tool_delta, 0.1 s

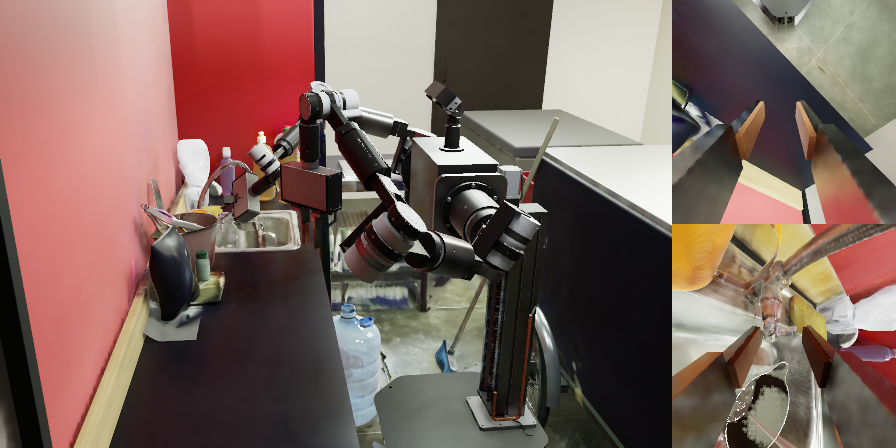R -367 703 2036, -65 58 48, -11 -70 70, 36. L -53 523 1332, 1 100 0, 74 -1 -67, 28. Camera 774, 0 34 94, 100 0 0

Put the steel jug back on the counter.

R496489462501502506499 L500500500500500500501
